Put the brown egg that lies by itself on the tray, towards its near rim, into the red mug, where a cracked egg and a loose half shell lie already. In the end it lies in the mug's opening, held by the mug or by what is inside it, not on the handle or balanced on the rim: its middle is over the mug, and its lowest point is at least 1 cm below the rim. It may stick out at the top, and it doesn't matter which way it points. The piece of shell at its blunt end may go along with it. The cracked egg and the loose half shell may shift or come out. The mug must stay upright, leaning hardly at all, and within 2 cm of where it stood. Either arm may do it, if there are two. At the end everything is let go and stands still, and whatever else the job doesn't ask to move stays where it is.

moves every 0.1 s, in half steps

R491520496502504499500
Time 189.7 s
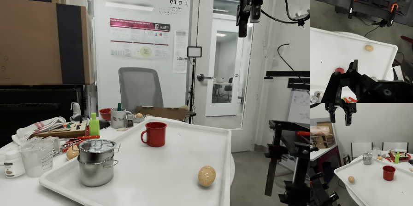C510 R561476366498598483481482403088e660377315

R484540490502506499500
R467576483506512499500
R453604474507516496500
R443630466509522496500
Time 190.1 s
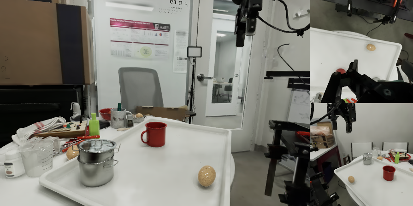C510 R558486364497599486477486404088e656376317

R436648463508524494500
R435658463508526494500
R434662466508526494500
R435664468508526494500
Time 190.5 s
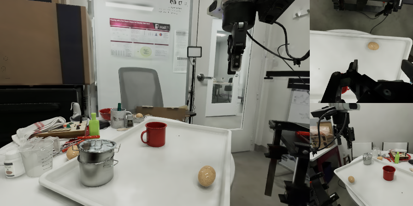C510 R550507358497600492466491406088e637371324

R436668470508526494500
R438672471508526494500
R438674471507528492500
R438678475507526492500
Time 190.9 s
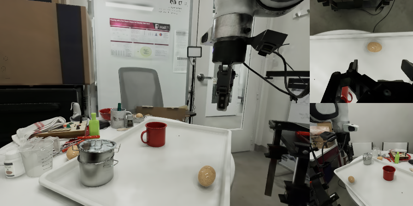C510 R543529353498600497454496411088e609373332

R437680478508524494500
R446666487506516495500
R457650495504510496500
R469614505504504498500
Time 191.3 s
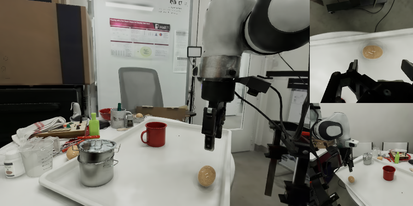C510 R538551349501600499448500415088e582385336

R475582508
R480552505
R482530505
R486516503
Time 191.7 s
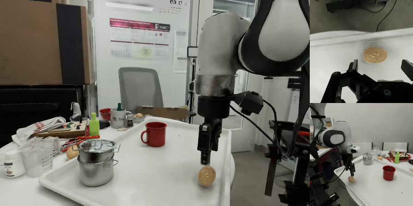C510 R537559350501600500448501415088e574392338

R487508500
R487506502
R489506501
R489506501
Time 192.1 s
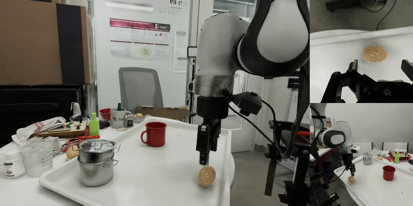C510 R536559350501600500447500415088e573393338

R491506500
R495506498
R497504499
hold
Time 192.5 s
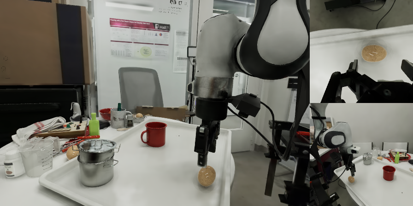C510 R535560350500600500447500415088e572393338

hold
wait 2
R504514503
R504528504
R507542505
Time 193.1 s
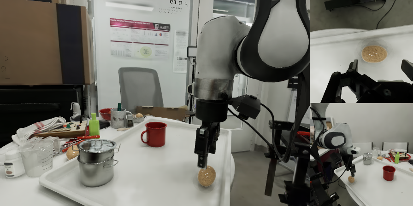C510 R535561350500600500447500415088e571395338

R505552506
R503554505
R500552504
R497542504
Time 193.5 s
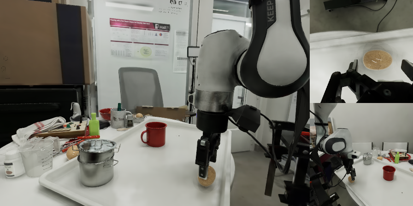C510 R536568350500600500447500415088e566401340

R497534504
R497524504
R497516504
R497510504500500500460
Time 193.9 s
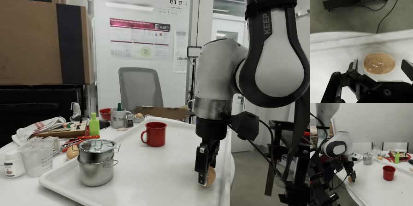C510 R536572350500600500447501415087e564404341

R499506503500500500460
R499504503498500501460
R499502503498500501460
R499502503500500500460
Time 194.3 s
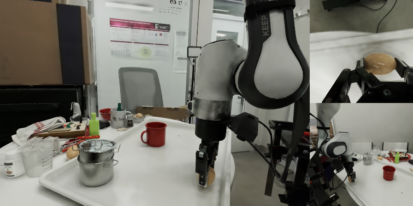C510 R536573350500600500446500416064e563405341

R502502504500500500460
R502502504500500500460
R502502504500500500460
R502502504
R502502504
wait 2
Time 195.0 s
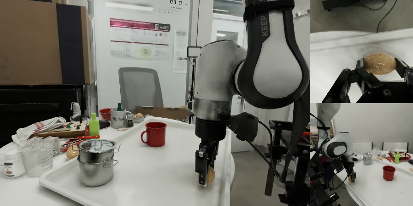C510 R536572351500600500446500416064e564404342

R501484502
R501466502
R495432512
R491398522
R482370545
R478352567
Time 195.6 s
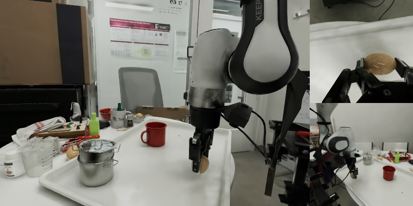C510 R531564355498600501446500416064e569398342

R471358589
R464372603
R455398612497496495490
R449420617497496495490
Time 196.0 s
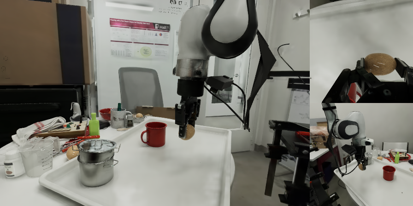C510 R524547372498600501445499416064e580389345

R442444621497496495490
R438458621499496494490
R433476621499496494490
R427492622497496495490
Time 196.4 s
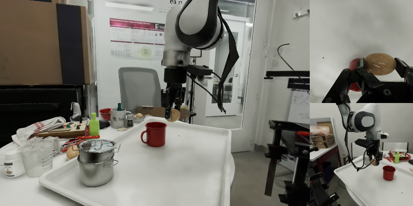C510 R515541392498600501445500416064e581390350

R431506608497496495490
R437514597497496495490
R448514571497496495490
R455512549496496496490
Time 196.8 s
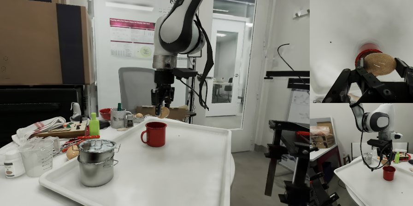C510 R507543407498600502445501416064e577397357

R462506532496496496490
R469502522496498496490
R472498516496498496490
R475496513
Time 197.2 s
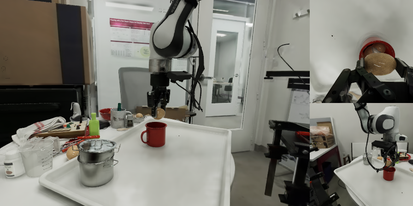C510 R504546413499600502445501416064e574402360

R480492505
R486490498
R489486492
R492484488
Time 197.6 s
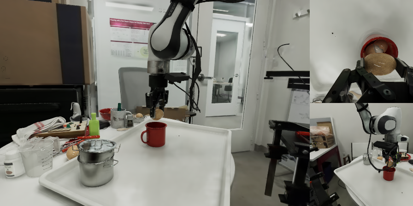C510 R503547415499600502445501416064e573404361

R492484488
R494482487
R492484488
R494486487
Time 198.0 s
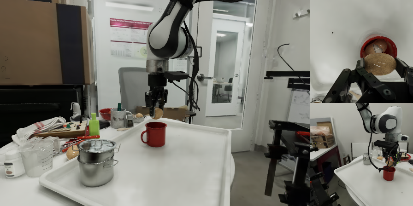C510 R502546414501600500446501416064e573404361

R496490487
R499492489
R502494495
R506494499
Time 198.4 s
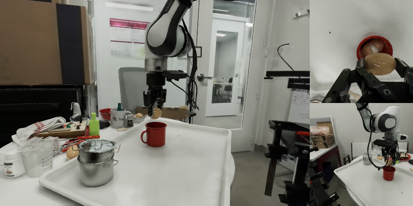C510 R501545413501600499447500415064e573404360

R507496501
R507498501
R507500501
R506500499
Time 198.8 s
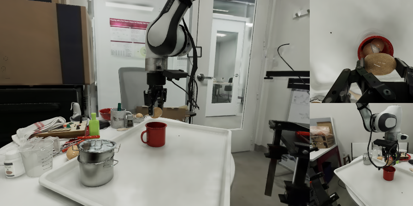C510 R502545413501600500446500416064e573403360

R504500498
hold
hold
hold
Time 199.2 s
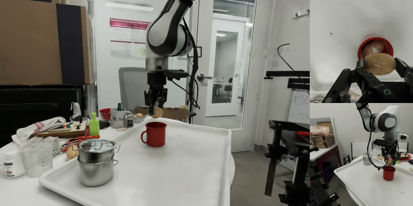C510 R502545413501600499446500416064e573403360

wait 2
R494516505
R488530508
R487546509
R483562511
R479564513
R476562514
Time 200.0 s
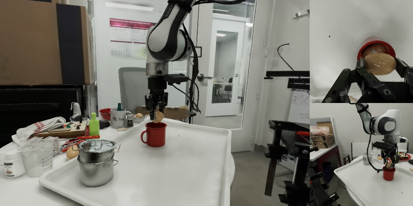C510 R503550412502600499446500416064e572406361

R476554514
R476544514
R476534514
R476528514
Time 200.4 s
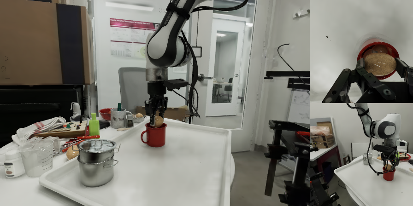C510 R503554412503600499446500416064e570409362

R476524514503500505525
R478522513503500505525
R479518513503500505525
R479514513502500504518
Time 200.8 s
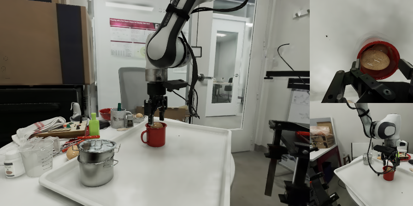C510 R503554413502600499446500416083e570409362

R481498512502500504509
R481484512
R485460510
R487438506
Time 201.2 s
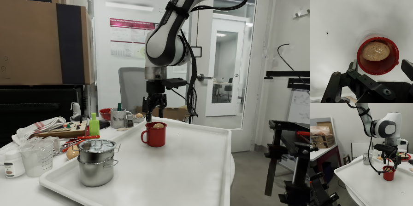C510 R501551414500600500446500416088e570408362

R493424504
R499420498
R504434496
R508450494
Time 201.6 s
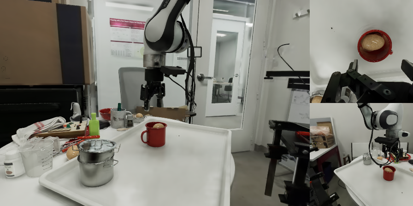C510 R499540415499600500446500416088e574402359

R509474496
R509490496
R507500496
R505504497
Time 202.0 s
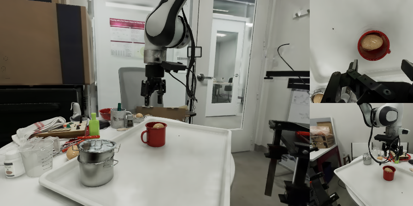C510 R500537414499600500446500416088e575400358

R504504500
R503502501
hold
hold
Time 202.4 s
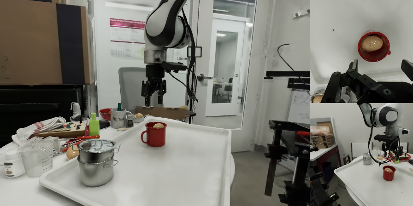C510 R500538414500600500446500416088e575400358

hold
hold
hold
hold
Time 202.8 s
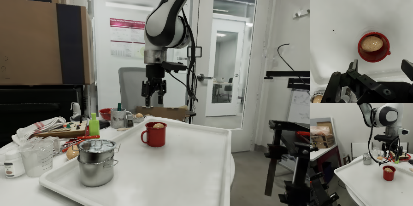C510 R500538414500600499446500416088e575400358

hold
hold
hold
hold
